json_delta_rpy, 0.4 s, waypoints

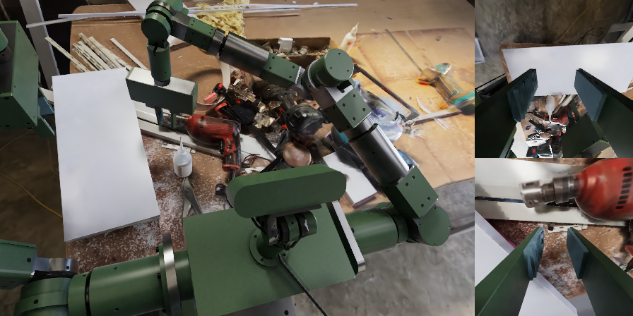R 483 131 102, 1 -1 -100, -44 -90 0, 29. L 388 355 267, 1 0 -100, 100 6 1, 47. Base. Head 0 48. Camera -2 148 735, 46 -24 -85, -24 -96 14

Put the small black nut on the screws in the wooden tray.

{"right": {"position": {"x": -11.1, "y": 11.4, "z": -4.6}, "rotation": {"roll": 0.1, "pitch": 0.0, "yaw": 0.3}, "grip": 0.32}, "left": {"position": {"x": -0.1, "y": 0.1, "z": 0.1}, "rotation": {"roll": 0.0, "pitch": -0.1, "yaw": 0.0}}, "base": {"forward": 0.0, "left": 0.0, "turn_left": 0.2}, "head": {"pan": 0.0, "tilt": -0.1}}
